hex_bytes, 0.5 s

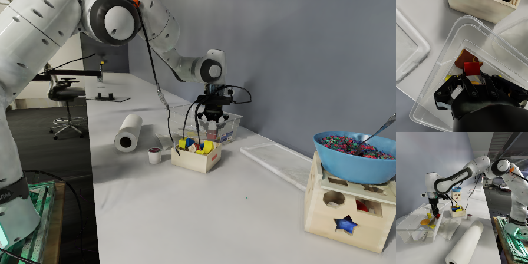R 75 324 941, 0 100 -4, -98 1 18, 40. Camera 362, 1 32 95, 100 -4 0

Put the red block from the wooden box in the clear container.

7F8806802800800800FF5
